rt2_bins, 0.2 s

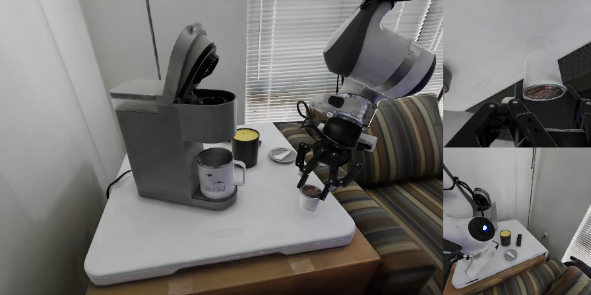R 491 76 84, -2 66 -75, -100 -3 0, 49. Camera 325 479 434, 65 -57 -51, -67 -74 -4

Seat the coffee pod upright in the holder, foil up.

0 128 128 128 128 128 128 229
